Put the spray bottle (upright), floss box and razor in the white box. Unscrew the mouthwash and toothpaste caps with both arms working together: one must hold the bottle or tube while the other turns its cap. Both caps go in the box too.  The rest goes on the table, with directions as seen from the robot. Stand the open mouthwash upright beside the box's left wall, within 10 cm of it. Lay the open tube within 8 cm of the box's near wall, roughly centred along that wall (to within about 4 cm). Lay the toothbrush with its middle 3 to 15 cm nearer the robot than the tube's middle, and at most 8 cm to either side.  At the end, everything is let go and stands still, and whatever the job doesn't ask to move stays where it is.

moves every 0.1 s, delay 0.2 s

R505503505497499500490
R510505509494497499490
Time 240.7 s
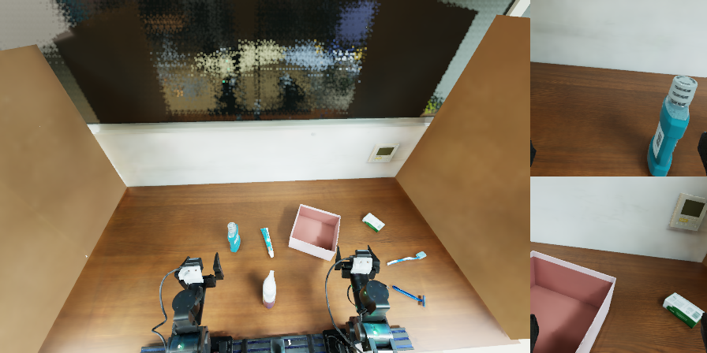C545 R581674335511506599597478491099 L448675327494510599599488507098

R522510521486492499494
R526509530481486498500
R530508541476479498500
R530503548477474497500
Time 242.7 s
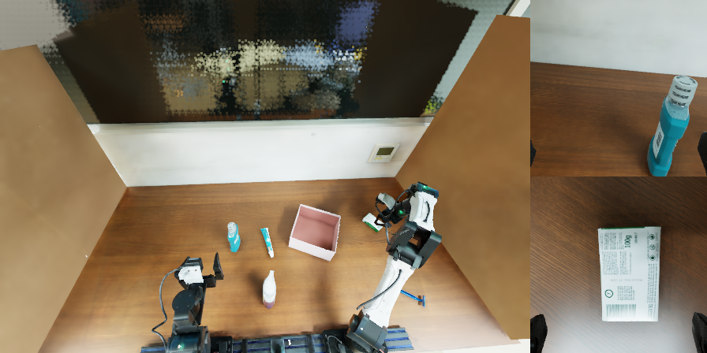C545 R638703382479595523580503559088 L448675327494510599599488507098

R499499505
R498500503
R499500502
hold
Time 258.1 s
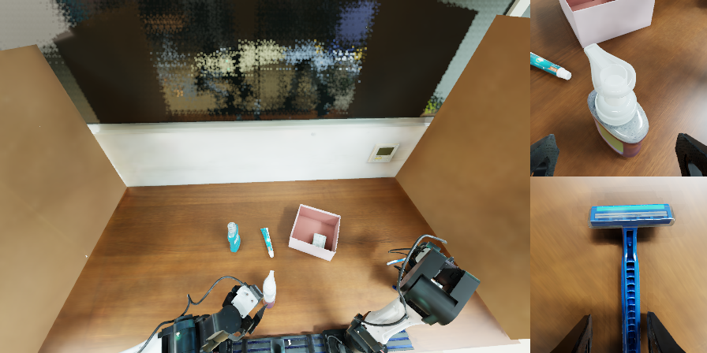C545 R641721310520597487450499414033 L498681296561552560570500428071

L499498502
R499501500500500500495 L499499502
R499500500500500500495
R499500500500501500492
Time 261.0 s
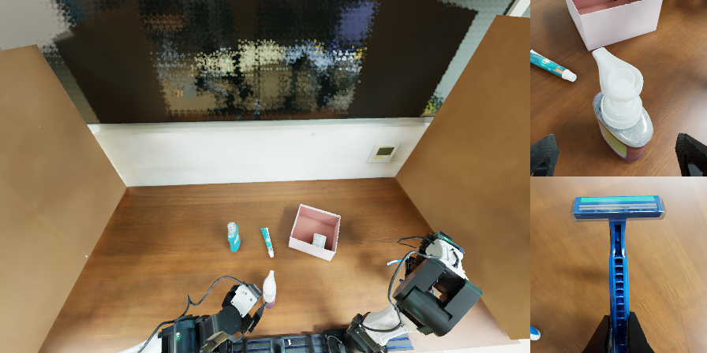C545 R638701310515598485450494413009 L497680297560550562572499430071

R503491501501501497500
R502496499
hold
hold
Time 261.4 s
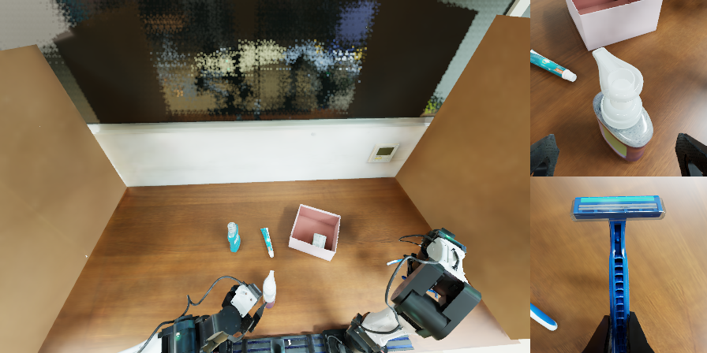C545 R639698311519597488450499413009 L497680297560550562572499430071

hold
hold
hold
hold
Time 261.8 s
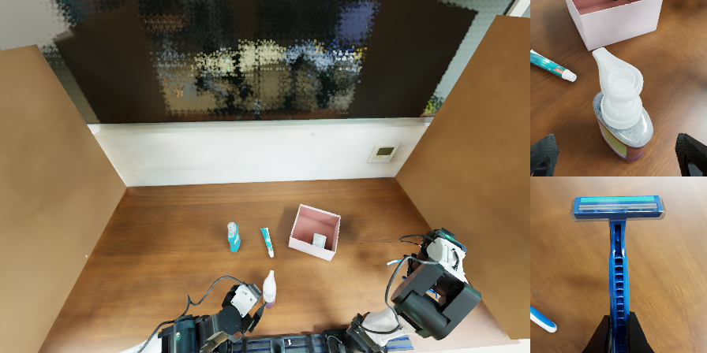C545 R639698311519597487450498414009 L497680297560550562572499430071

hold
R494500505500496500500
R487499510500493500500
R471498520501485501500
R457498527501479502500
R444500532501474503500
R439503533500472505500
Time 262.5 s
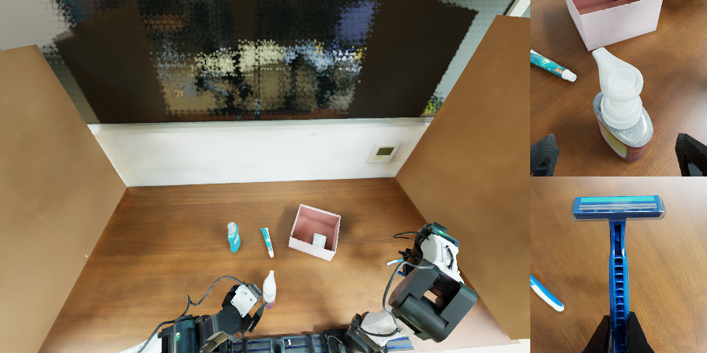C545 R632694319523597493462502408009 L497680297560550562572499430071

R437505533500471505500
R437505533499470505500
R436505533499470505500
R438503534499470505500
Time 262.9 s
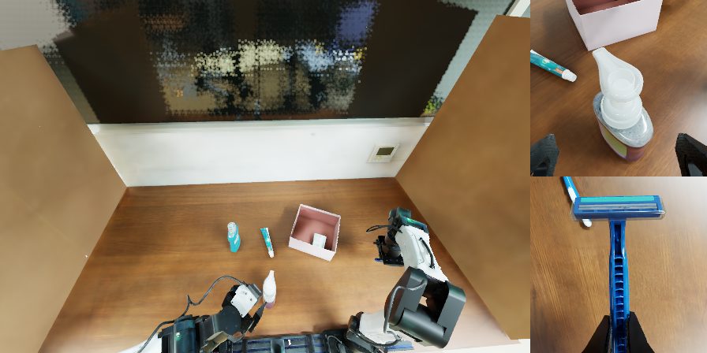C545 R612692332524597503494505400009 L497680297560550562572499430071

R440501537500470505500
R441500540500470504500
R440503541499469504500
R439504541499469504500
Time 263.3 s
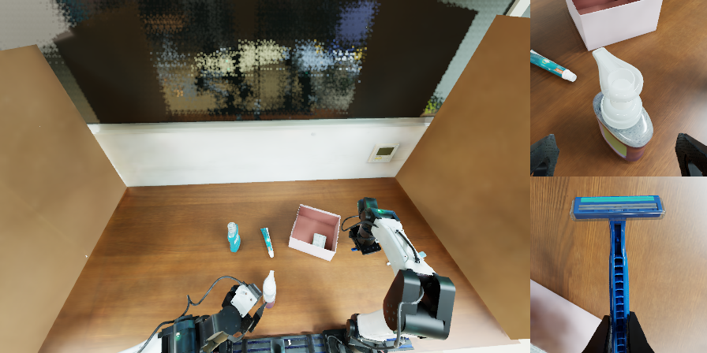C545 R592690344519597513528507404009 L497680297560550562572499430071

R439504541499468503500
R439504542499468503500
R440506542499468503500 L504504504500501500495
R441509541499468503500 L509508508500501500495
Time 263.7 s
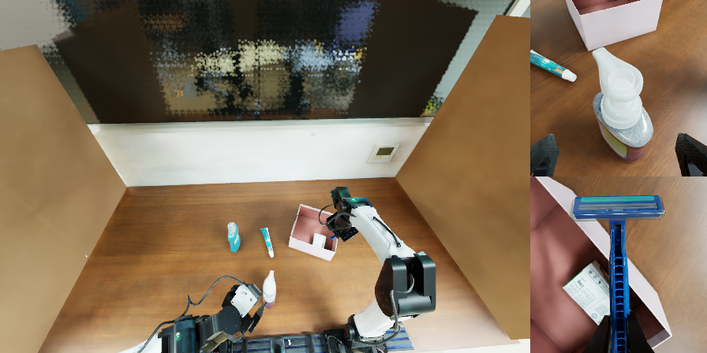C545 R571688358512597520557510419009 L497680297560550562572499430071

R453529531499473502500 L518518515500501502492
R465548522498479502500 L524527521499502505494
R481564508495487501500 L523535521499503506500
R492576494492492500500 L520538518499503506500
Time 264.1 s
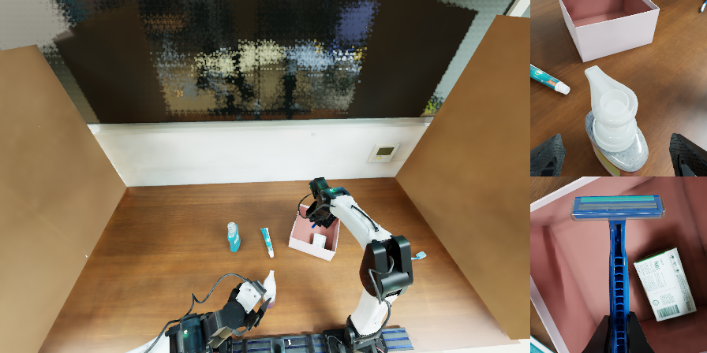C545 R555690372504596529577516438009 L504682302563546563572496431061

R497578487491495500500 L512535510499503506500
R499575486491496500500 L504531506498502506500
R499561487492497500500 L499520504499501504500
R499549486492497500500 L498508503
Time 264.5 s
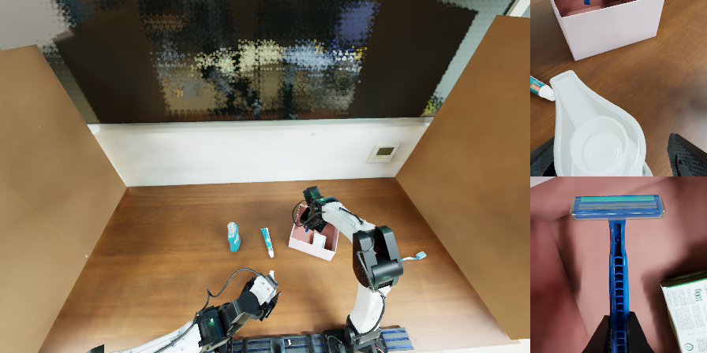C545 R553708374502596529579516441009 L510693307562549561571499429061

R499534487493497500500 L498503503500500502495
R499526488494497500500 L497502503500500502495
R499523488494497500500 L497502503500499501492
R499523488494497500500 L498502503500499501492
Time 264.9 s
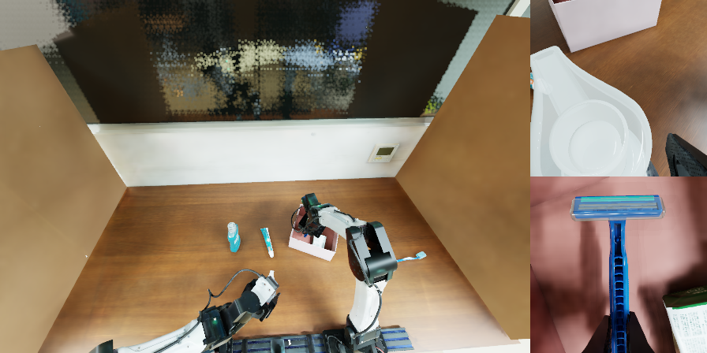C545 R553715373503596527580514441009 L510695307562550560570499429057

R499523488494498500500 L498502502500500501492
R499523488494498500500 L499502501500500501492
R499519490494498501500 L500501500500500501492
R499511494496498501500 L500501499499500501492
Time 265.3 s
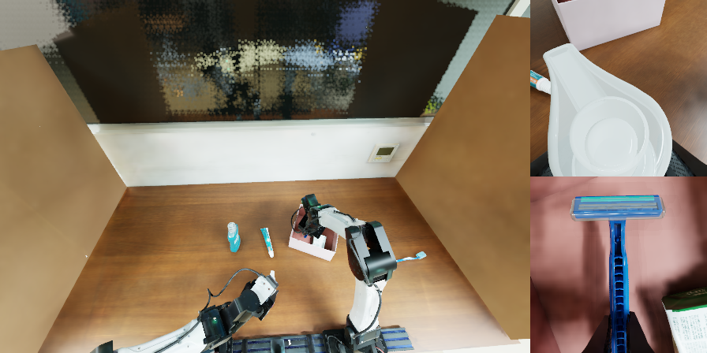C545 R554718372503597525580513442009 L509695308561550561571500429045

R499504498 L500501499500500501492
L500501500500500500495
L500501500500500500495
L501495500500500500506
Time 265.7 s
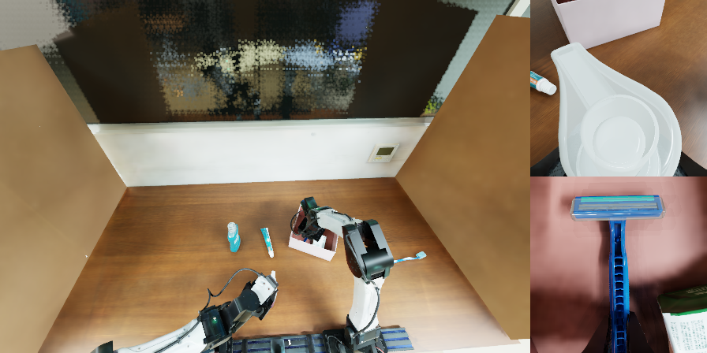C545 R553720370502598522581511443009 L509695308562550561570500429043

L501489501
L504474502501500498500
L507460504503500496500
L511442507505500493500
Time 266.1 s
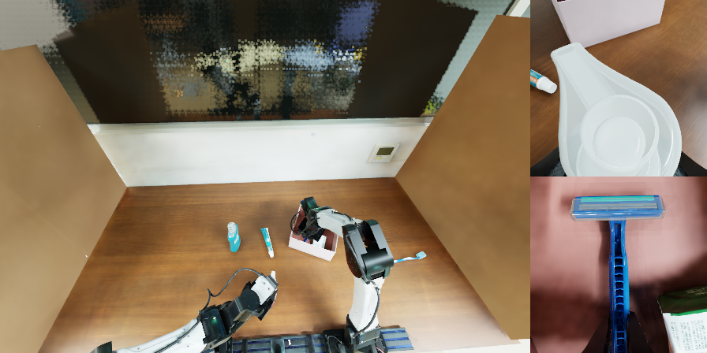C545 R553720370502598522581511443009 L509695307560553560570501429043

L516424510507500488500
L519412512509500485500
L517412512509500484500
L512429509508500487500
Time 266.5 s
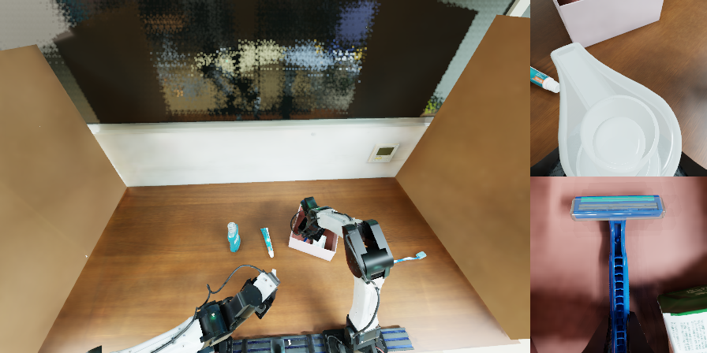C545 R553720370502598522581511443009 L510684308560554559570501428043

L509443508507499489500
L506457506506499491500
L505463506505499492500
L504467506505499493500
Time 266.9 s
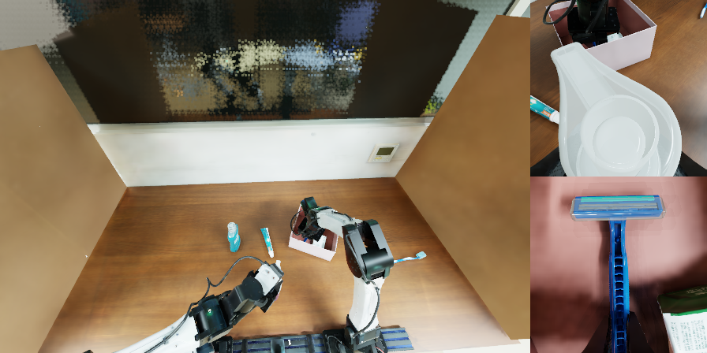C545 R553720370502598522581511443009 L513673309563549560569499428043

L504467506505499492500
L504466506505499492500
L504466506505499492500
L503471505505499493500
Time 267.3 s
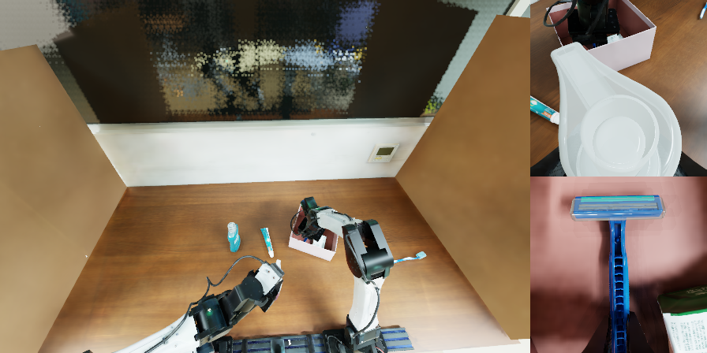C545 R553720370502598522581511443009 L513672309563548560569500428043

L502482503503499495500
L500490501502499497500
L500494501
L500495501
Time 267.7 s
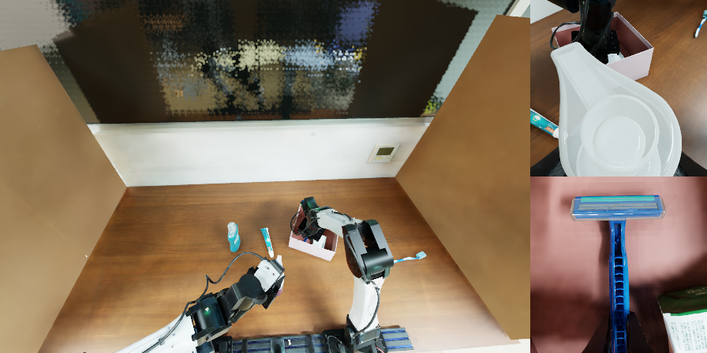C545 R553720370502598522581511443009 L514667310565544562569499428043

L500497501
L499498501
hold
hold
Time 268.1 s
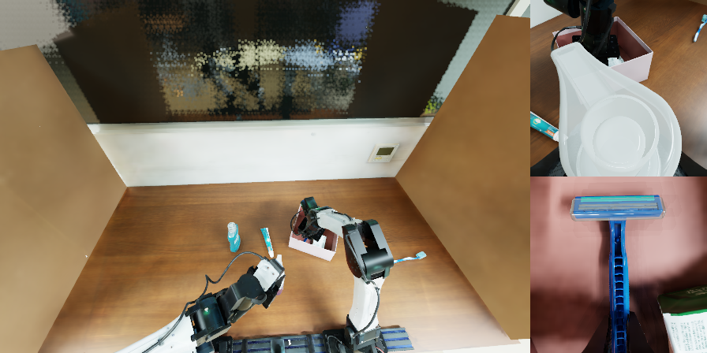C545 R553720370502598522581511443009 L514665310566542562569498428043

hold
hold
hold
R500500500500500500514
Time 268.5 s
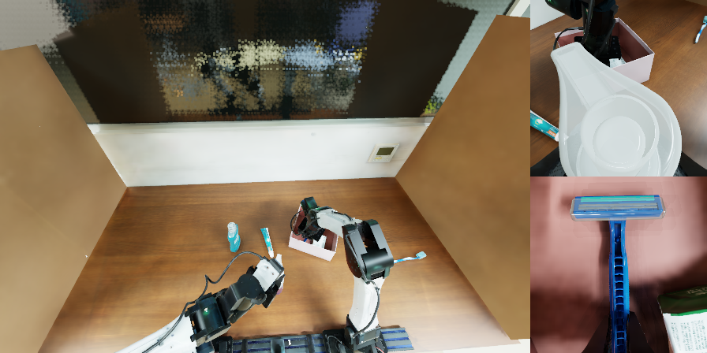C545 R553720370502598522581511443009 L514665310565542563570499428043

R500500500500500500513
R500499499500500500508
R503500498
R503500498
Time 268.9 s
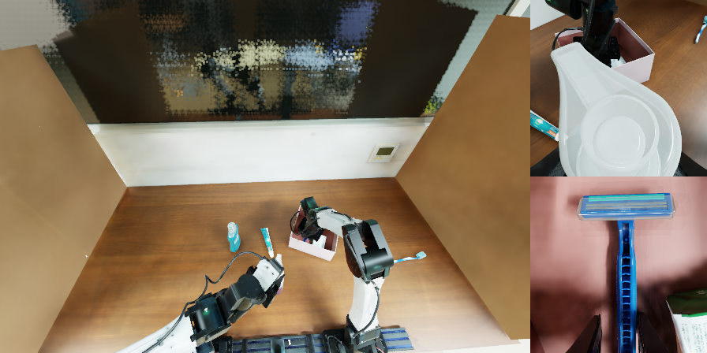C545 R552720371500597523581513443021 L514665310565542563570499428043

R502499499
R502492499
R502485499
R501464500 L505500506500501500500
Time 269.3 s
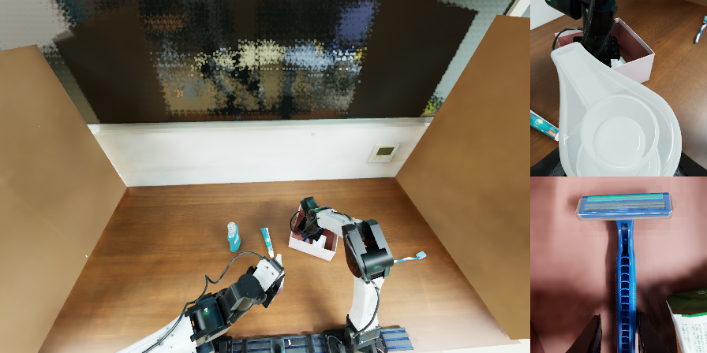C545 R552720371500597522581513443021 L514665310565542563570499428043

R499444504503500500500 L509499512500502501500
R496420516509500502500 L519498527499505502500
R493402526515501503500 L528498537498508503500
R497397526516501503518 L537498545498511504500
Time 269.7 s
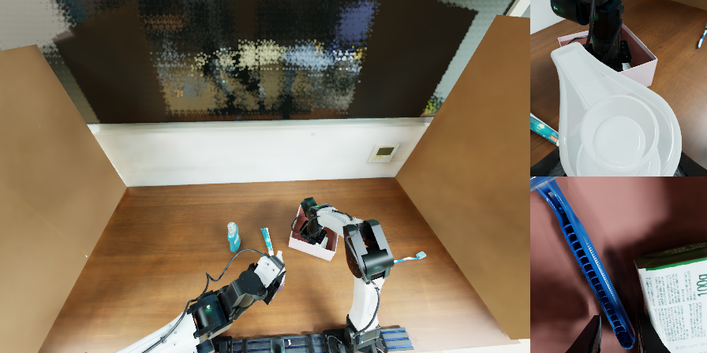C545 R555715363505600508582501442021 L516663316565541564571498430043

R501401520514502503519 L541498546498514504500
R525427509512507503509 L544498547498516503500
R547450502512511504500 L544497547498517503500
R567472493509514503500 L544496547498517502500
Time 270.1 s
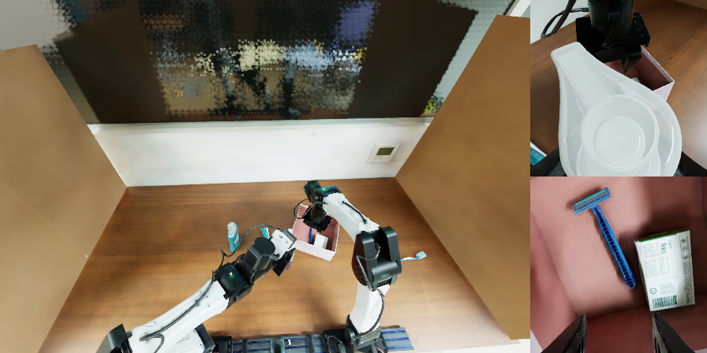C545 R555691366504599512581504441040 L526661335566545560568499427043

R572487484505514503500 L543496546498517502500
R568495483504512503500 L542499545497516503500
R566496485505512503500 L542500546497516503500
R566495486506511502500 L541501547498515503500
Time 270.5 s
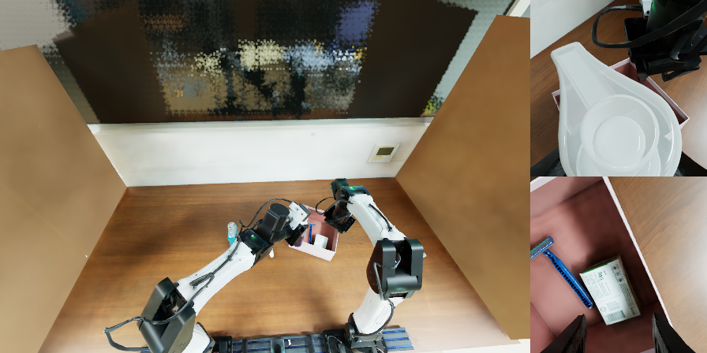C545 R581690360506599510567503426040 L540658355571547552559500420043

R567494486507511502500 L540500548498515502500
R568495487507511501500 L532516542498514501500
R569495487506511501500 L525531536498513500500
R569498487505510500500 L511552520497510501500
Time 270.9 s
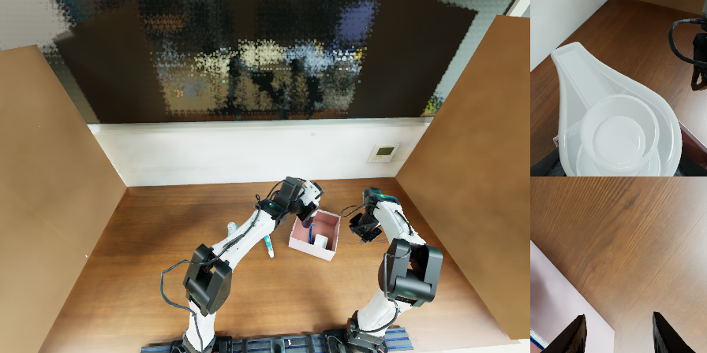C545 R605694352505600507552503415040 L553656374575549545551501414043

R570503489504510500500 L501563509496508502500
R573503492504510499500 L495568500496507502500
R576499495506510498500 L491576496494506503500
R573496497506510497500 L491582496492505503500
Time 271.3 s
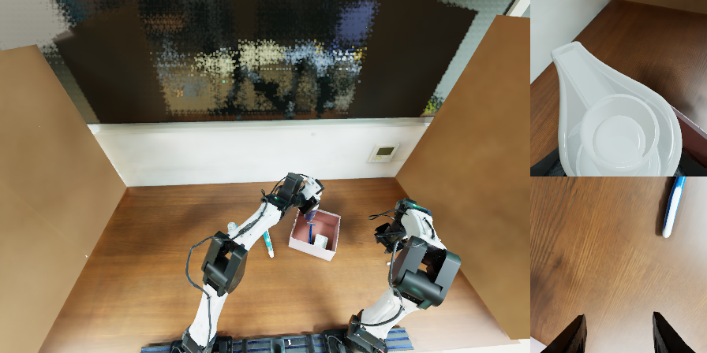C545 R628700343504600501537500407040 L555667382577547543548503412043

R569496497506509497500 L490583495491505504500
R552494501505506497500 L492569494492505504500
R539491503505504497500 L495554493493505503500
R523487507506501497500 L498536491494505501500
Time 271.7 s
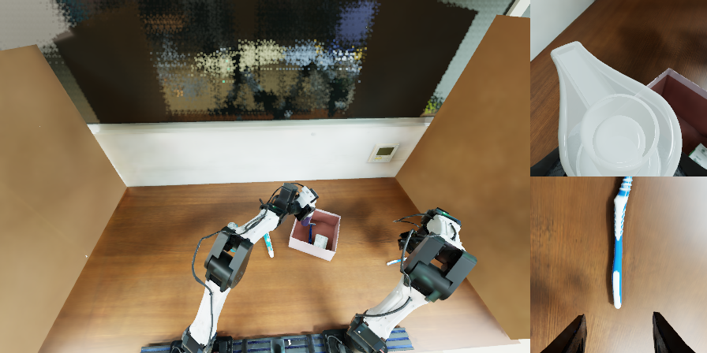C545 R649704338504600501525500403040 L553685385576549542547503412043

R516485510506500496500 L498527489494505501500
R511485510506500496500 L497526488494505501500
R511485511506500496500 L497526488494505502500
R510486510506500497500 L496526488494504502500
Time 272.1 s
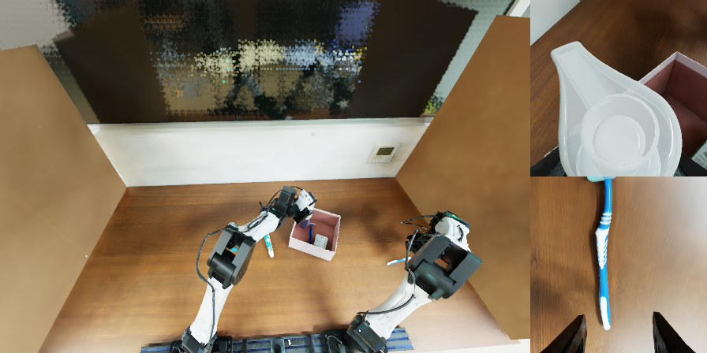C545 R652704338503600500524499403040 L553687385577548542547503412043

R509486510506500497500 L496526488494504502500
R508488508505500497500 L497523490494504502500
R505492505503500498500 L498515494496503501500
R504494503 L499507496
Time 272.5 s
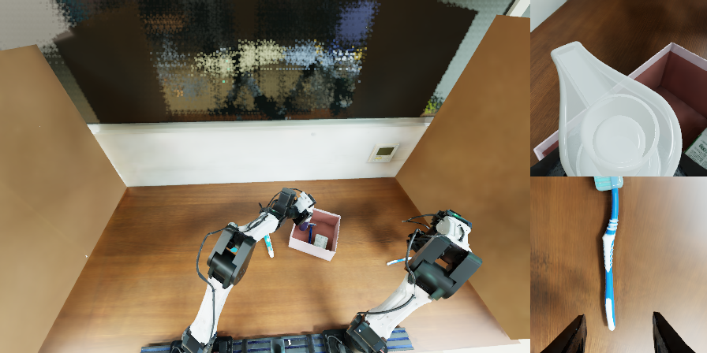C545 R654702339505600503524502403040 L553692383577551538545500410043

R503495502 L499504497
R502497501 L500502498
R501497501
R501498501
